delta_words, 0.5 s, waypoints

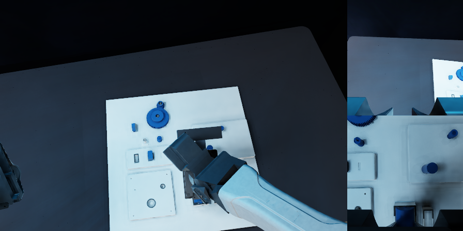R 63 726 142, -3 94 33, 100 -1 10, 27. L -287 518 126, -19 63 75, 97 1 23, 31. Camera 769, 0 91 42, 100 0 0

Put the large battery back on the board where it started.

R up 18 tipaway 0 close 11 L away 1 tipaway 0 close 1
